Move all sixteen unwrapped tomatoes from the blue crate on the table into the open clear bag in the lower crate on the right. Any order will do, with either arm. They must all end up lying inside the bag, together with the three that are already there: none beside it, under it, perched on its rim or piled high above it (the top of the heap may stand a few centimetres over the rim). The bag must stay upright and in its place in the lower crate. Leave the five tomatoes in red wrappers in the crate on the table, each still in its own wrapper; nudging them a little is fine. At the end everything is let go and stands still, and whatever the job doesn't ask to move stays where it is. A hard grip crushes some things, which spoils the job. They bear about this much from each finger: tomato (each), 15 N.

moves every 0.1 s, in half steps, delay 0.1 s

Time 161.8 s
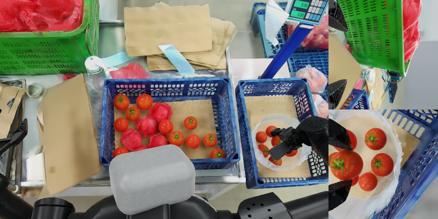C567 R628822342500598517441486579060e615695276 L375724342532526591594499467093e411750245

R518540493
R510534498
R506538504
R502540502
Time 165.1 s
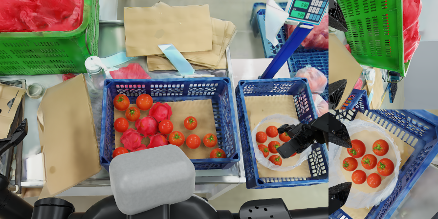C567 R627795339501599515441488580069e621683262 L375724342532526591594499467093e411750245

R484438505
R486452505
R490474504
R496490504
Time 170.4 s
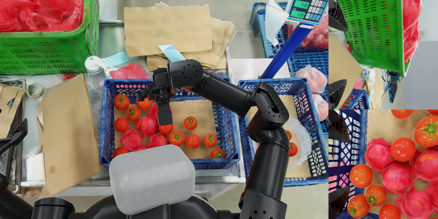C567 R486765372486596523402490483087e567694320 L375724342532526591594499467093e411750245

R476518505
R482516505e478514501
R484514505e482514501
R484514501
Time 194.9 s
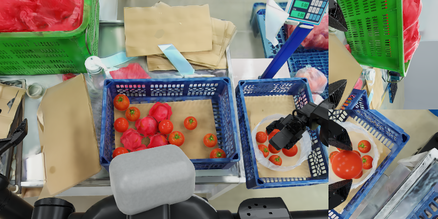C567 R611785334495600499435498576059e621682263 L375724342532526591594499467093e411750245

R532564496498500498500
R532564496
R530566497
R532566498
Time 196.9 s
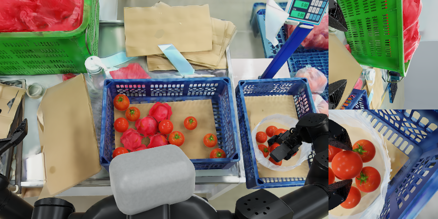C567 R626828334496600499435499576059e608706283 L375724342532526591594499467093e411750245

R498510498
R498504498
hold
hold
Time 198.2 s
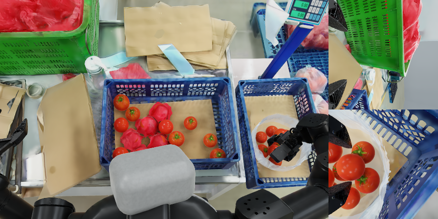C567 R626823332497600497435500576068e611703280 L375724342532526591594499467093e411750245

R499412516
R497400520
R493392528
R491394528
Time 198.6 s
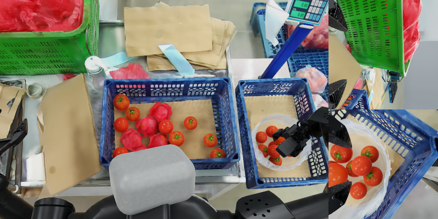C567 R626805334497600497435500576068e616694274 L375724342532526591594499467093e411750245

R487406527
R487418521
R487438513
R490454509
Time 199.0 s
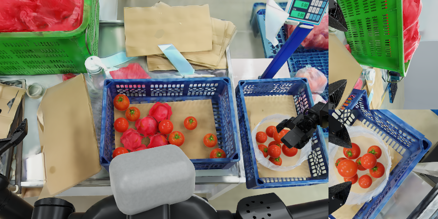C567 R624788338497600498435500576068e619688270 L375724342532526591594499467093e411750245

R494476506
R498490506
hold
hold
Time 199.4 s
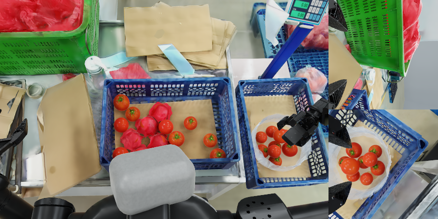C567 R623786339497600498435499576068e619686269 L375724342532526591594499467093e411750245

R490488502500500500511
R482476501500500500511
R468458500502502500509
R460448500502506500500
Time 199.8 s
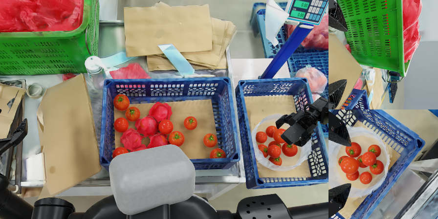C567 R620781338497600498436500577078e620684267 L375724342532526591594499467093e411750245

R440434499500510502500
R428426498500512502500
R418424500500512504500
R414426498500514504500
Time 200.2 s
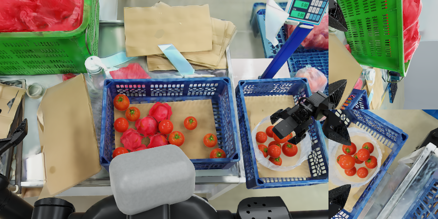C567 R607768338495600497444500583079e622679261 L375724342532526591594499467093e411750245

R418438498500512502500
R424448498500510502500
R430460499500510502500
R436464499500510502500
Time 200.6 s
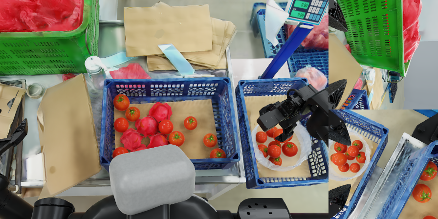C567 R592757337494600497453500588079e622677260 L375724342532526591594499467093e411750245

R434470499498510502500
R432472499500510502500
R428476498500510502500
R428478498498510502500
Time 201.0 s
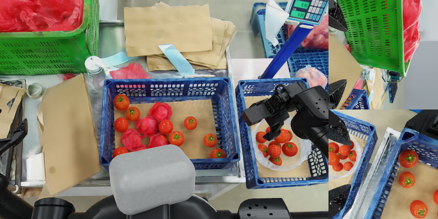C567 R580752337493600496462501592079e621678263 L375724342532526591594499467093e411750245

R426484498498510502500
R428488498500510502500
R426494498500510502500
R426496498500510502500
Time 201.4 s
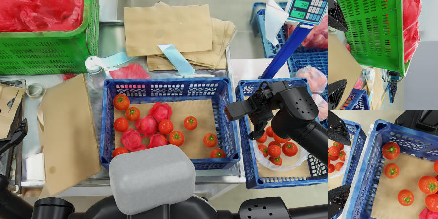C567 R566750337491599496471502596079e619681270 L375724342532526591594499467093e411750245

R426500498498510502500
R428504496498510500500e475536555
R428510496498508500500e471538557
R426516494498508504500
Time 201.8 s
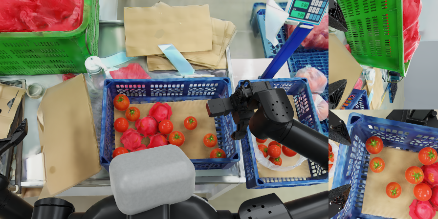C567 R552750337490599495479503598079e615687281 L375724342532526591594499467093e411750245

R430520497498510502500
R432522497498510500500
R430524495498508502500
R434526495498508502500e457510554
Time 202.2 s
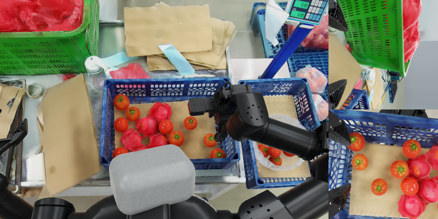C567 R538755336489599495488504599079e607693292 L375724342532526591594499467093e411750245

R436530497498508502500e455510552
R438530497498508500500
R438534497498508500500
R442536497498506500500
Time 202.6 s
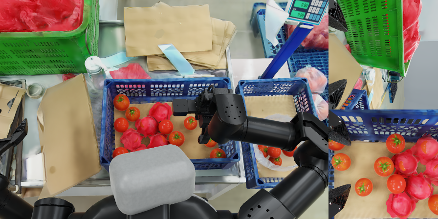C567 R526760336487599495495505600079e599696301 L375724342532526591594499467093e411750245

R466524498
R472522499498502500500
R470524501500504500500
R468526496500504500500
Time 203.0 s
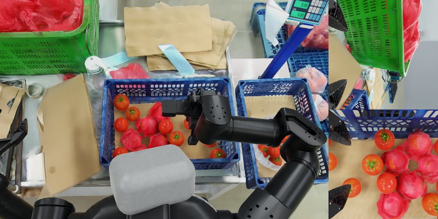C567 R519765336487599494497505600079e592700305 L375724342532526591594499467093e411750245

R478520497
R482516499
R486514499
R488512499
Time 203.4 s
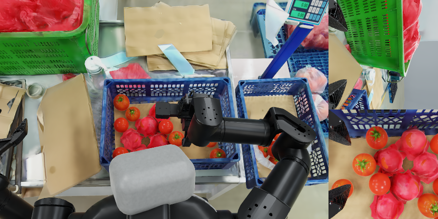C567 R515768336487599494498505600079e588703307 L375724342532526591594499467093e411750245

R488512499
R488512499
R488512497
R492510500
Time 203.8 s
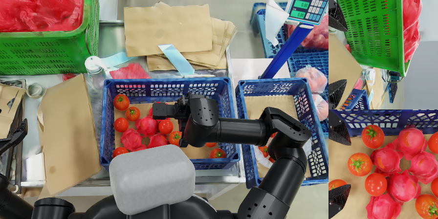C567 R512770336487599494498505600079e586704308 L375724342532526591594499467093e411750245

R496506500
hold
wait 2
R498510500
R498516498
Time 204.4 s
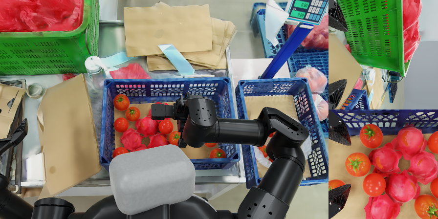C567 R512771336487599495499505600079e585706308 L375724342532526591594499467093e411750245

R498526496
R496534496
R496536496
R496530496
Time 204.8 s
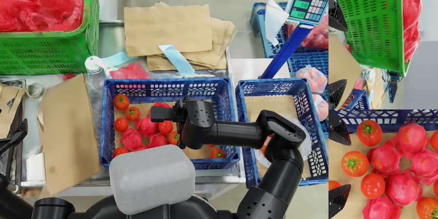C567 R511777335487599495498505600079e584709306 L375724342532526591594499467093e411750245

R498518496
R498516498498500500495
R498516500498500500495
R498514498500500500495
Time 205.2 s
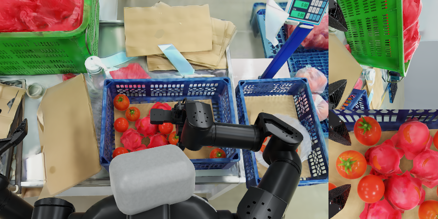C567 R511781335487599494498506600076e584711305 L375724342532526591594499467093e411750245

R496512498500500500494
R496514498500500500494
R498512500500500500494
R500510498500500500494
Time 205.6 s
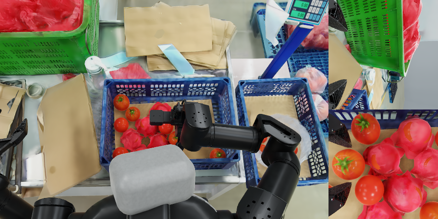C567 R510783335487599494499506600070e583713305 L375724342532526591594499467093e411750245

R498508500500500500494
R498506500500500500494
R500502500500500500495e498510494
Re500510494
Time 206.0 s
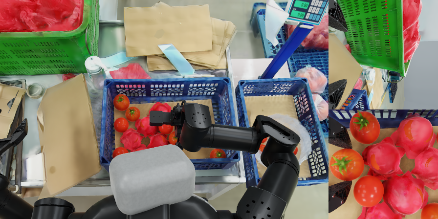C567 R510784335488599494499506600064e583714304 L375724342532526591594499467093e411750245

hold
hold
hold
R502484498
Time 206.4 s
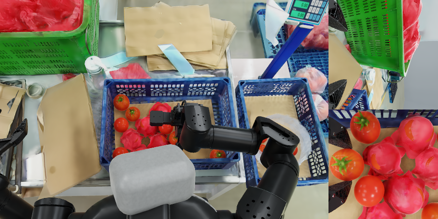C567 R510784335487599494499506600064e583714304 L375724342532526591594499467093e411750245

R504468498
R510446500
R514434503
R534420506502500500495
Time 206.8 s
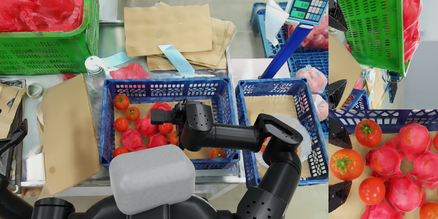C567 R512776334487599493499507600064e586709305 L375724342532526591594499467093e411750245

R552410509504502500507
R567406513506504500500
R572406512506502500500
R579416514506504500500
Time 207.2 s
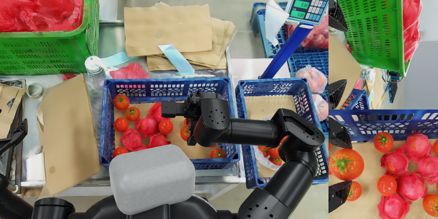C567 R524759334487599494500506600064e595698303 L375724342532526591594499467093e411750245

R583422514506504500500
R576440512504504500500e559444449
R568452509e550448452
R566460511506504500500
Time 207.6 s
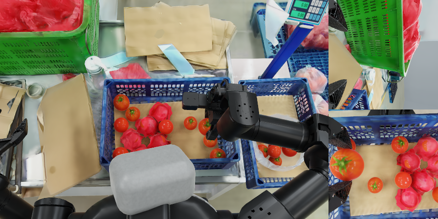C567 R539747336487599496501505600064e607688293 L375724342532526591594499467093e411750245

R568468511506504500500
R568476509
R570482507502504498500
R574490508504506498500
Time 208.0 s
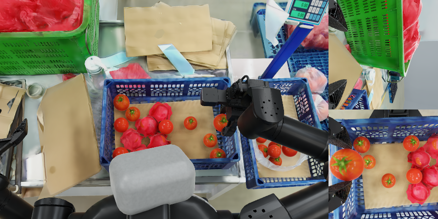C567 R552742338487599499503502600064e614683282 L375724342532526591594499467093e411750245

R572494506504506500500e527476439
R574502508502506500500
R574506510
R574516508502504498500
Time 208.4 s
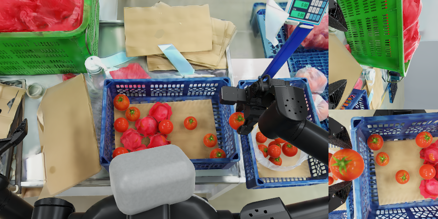C567 R566742339487599501504499600064e619679271 L375724342532526591594499467093e411750245

R572522504502506498500
R568528501
R566532503502504500500
R566540503502506500500
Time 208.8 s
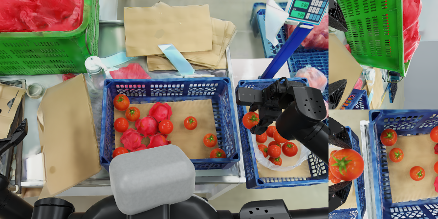C567 R578748341487599504506497600064e621677263 L375724342532526591594499467093e411750245

R564542501500506498500
R560546501
R558548501500504498500
R556550501502506498500
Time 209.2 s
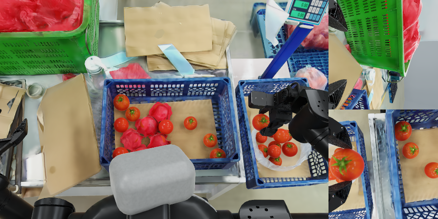C567 R589756342487599505508496600064e622677259 L375724342532526591594499467093e411750245

R552552501
R548556500500504500500
R548560500
R542562498500504498500
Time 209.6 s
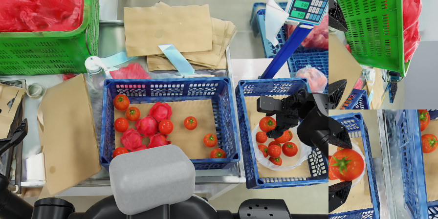C567 R599767343487599508511494599064e622678258 L375724342532526591594499467093e411750245

R538562500
R534562500500502498500
R536564502
R532566500500502500500
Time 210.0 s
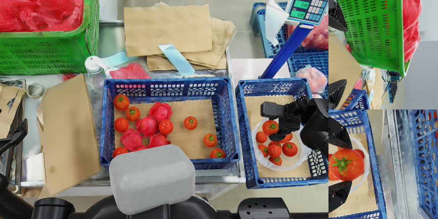C567 R605780344487599509513493599064e622680260 L375724342532526591594499467093e411750245

R528568499
R524570497500504498500
R520570499
R516570499
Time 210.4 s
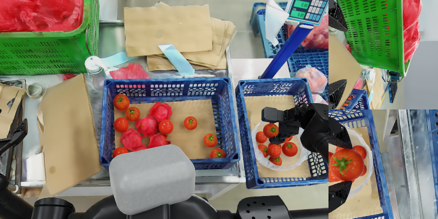C567 R609793346487599511514491599064e621685264 L375724342532526591594499467093e411750245

R516570501500502500500
R514570499
R512572497
R506572498e485548519
